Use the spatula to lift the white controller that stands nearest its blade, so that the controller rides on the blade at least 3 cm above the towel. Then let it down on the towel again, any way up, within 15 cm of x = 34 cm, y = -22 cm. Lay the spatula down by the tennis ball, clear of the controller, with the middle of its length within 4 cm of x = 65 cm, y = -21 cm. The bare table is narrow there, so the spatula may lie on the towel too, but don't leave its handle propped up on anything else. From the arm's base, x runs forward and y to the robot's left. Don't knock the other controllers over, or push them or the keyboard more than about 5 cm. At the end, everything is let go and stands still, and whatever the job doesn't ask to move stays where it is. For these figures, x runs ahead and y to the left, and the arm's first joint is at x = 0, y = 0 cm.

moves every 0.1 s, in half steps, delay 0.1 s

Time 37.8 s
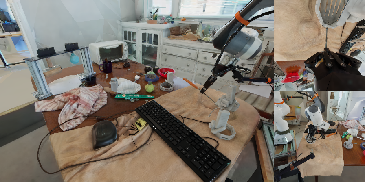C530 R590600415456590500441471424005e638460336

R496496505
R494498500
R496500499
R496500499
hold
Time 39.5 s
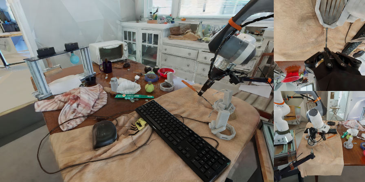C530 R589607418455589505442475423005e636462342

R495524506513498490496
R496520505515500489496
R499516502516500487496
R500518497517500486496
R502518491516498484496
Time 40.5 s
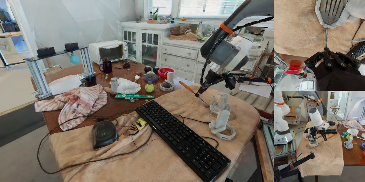C530 R585608418465591520440494420005e631463343

R513516490510498485496
R514516493507498488496
R515516494506498490496
R515514494505500491496
R514514496505500491496
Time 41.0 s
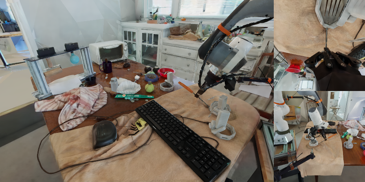C530 R586609418468592524440499420005e630464343

R509512495504500493496
R507510495
R503508497
R504506498
R503504500
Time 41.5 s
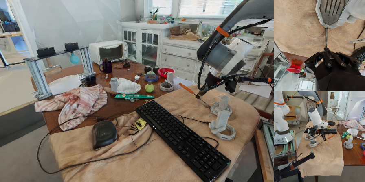C530 R587610417471592525440503420005e629464344

hold
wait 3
R510496516500500503496
R520494532502500504496
R530490554501498508496
R539488572499498510496
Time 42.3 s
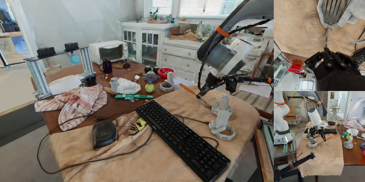C530 R588610418471592526440503420005e629464345

R533486585500498513496
R525484591501498511496
R514484592501496511496
R508482593499496510496
R501468595494496510496
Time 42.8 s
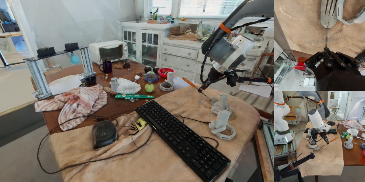C530 R596608435467590528440503420005e632465349

R497454600488496508496
R460434582485502506496
R426420561483508501496
R399432533483512499496
R389444511483514496496
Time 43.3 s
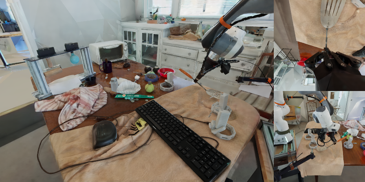C530 R589597451465591523440497420005e633466351

R395458501481514495496
R434474497485512496496
R442484501484514494496
R441490502484516492496
R426492504481518489496
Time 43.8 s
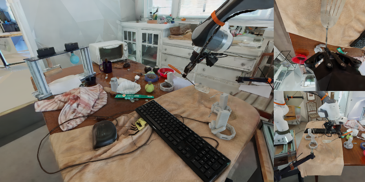C530 R573591451468593519435493424005e628467351

R441494502484514492496
R435500503484516492496
R434506504481518489496
R424508507479522488496
R442506507483516489496
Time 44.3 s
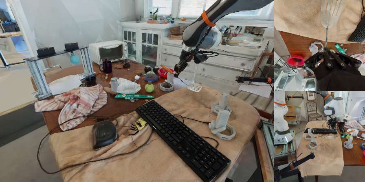C530 R558591450472595513429489431005e622470354

R441518508482518487496
R442530507479522485496
R435536509477524484496
R436554511474526484496
R444570513473526483496
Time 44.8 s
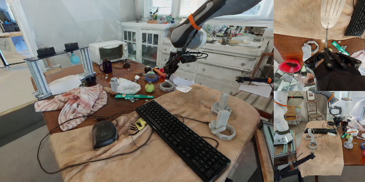C530 R546595450476597506423485439005e614477358

R455578517471524481496
R472582518474520481496
R486578517477516484496
R496568515480512486496
R501544511485510487496
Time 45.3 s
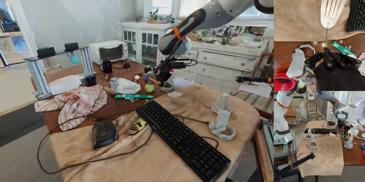C530 R537612451484598492416482449005e605490368

R501532508488508490496
R499522504489508491496
R502518501488506493496
R503516500488506493496
R504510498491508492496
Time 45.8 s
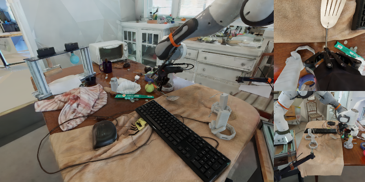C530 R536618452486598489415482450005e602497371

R503508500492508494496
R503508497492508494496
R502508494490506494496
R501510493490506494496
R502504494491506495496
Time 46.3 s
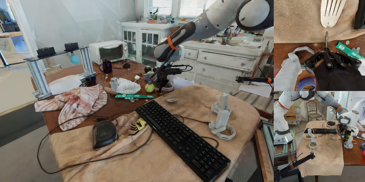C530 R535621452487598486415482450005e600501373

R504502495492508494496
R504500495494508495496
R507500495494508495496
R507500495494508495496
R507500495494506495496
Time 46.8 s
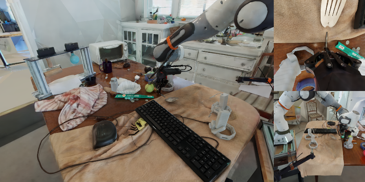C530 R535622452487598486415482451005e600502373

R505500497495506496496
R506498500
R506498500
R506498500
R504498498
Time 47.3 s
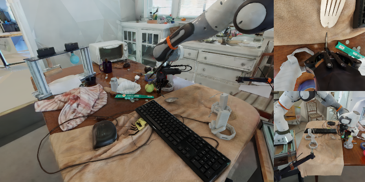C530 R535622451488598483413482455005e600502373

hold
hold
hold
hold
hold
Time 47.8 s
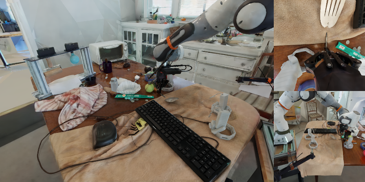C530 R536622451489598484413482454005e600502374

R501498498500498500517
R501498498500498500517
R501496498500500500516
R500494500500500500507
R500464500
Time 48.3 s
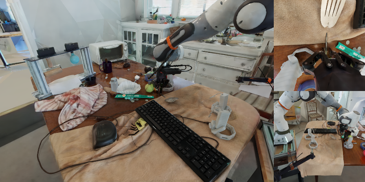C530 R536622451489598484413482454022e600501373

R501434498
R506396490500500500540
R512368479500500500540
R520364467500500500540
R529372456500500500540
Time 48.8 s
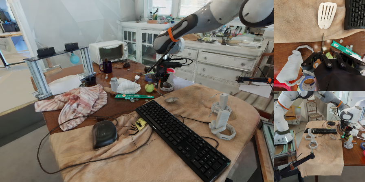C530 R535606451488598483413482453042e603496371

R528416458500502497540
R524456465500502497534
R516488474500502497525
R513504482500500497517
R509506486501500498508
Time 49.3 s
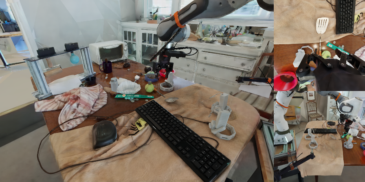C530 R537595447488598483413481454081e607487366

R506502490
R504498493
R501496498
R500494503
R499498504
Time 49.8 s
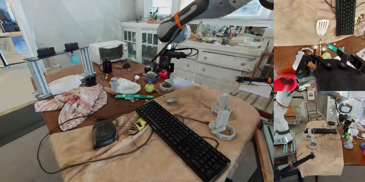C530 R538595445489598483413482453084e607486365

hold
hold
hold
hold
hold
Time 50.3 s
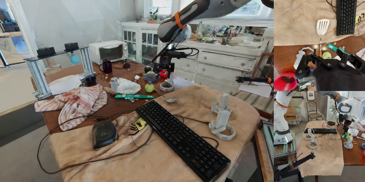C530 R539595446489598484413483454084e607486364

hold
hold
hold
hold
hold
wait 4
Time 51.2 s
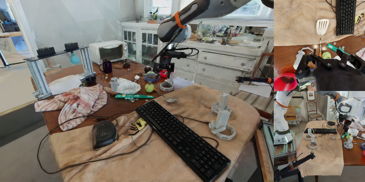C530 R538595446489598484413482454084e607486364

hold
hold
hold
hold
hold
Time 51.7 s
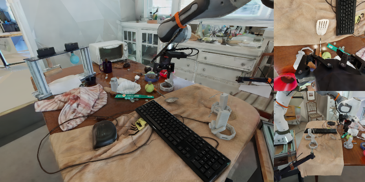C530 R538595446489598484413482454084e607486364

done
